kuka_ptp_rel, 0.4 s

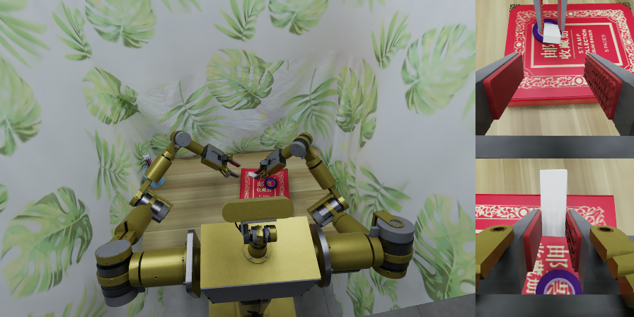R joints 145 -100 59 74 45 -99 145, 496 -74 157, 7 54 -84, 99 -12 0, 21. L joints -138 -90 130 -70 -70 82 56, 509 27 193, -13 -73 -67, -98 17 0, 54. Camera -193 46 1306, 57 -2 -82, -7 -100 -3

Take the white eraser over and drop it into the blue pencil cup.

R: PTP_REL {A1 -0.32, A2 0.85, A3 -2.80, A4 0.73, A5 1.69, A6 2.78, A7 2.26}
R: GRIP(14.3)
L: PTP_REL {A1 -0.15, A2 -0.27, A3 0.02, A4 0.49, A5 0.05, A6 -0.12, A7 0.17}
L: GRIP(55.4)
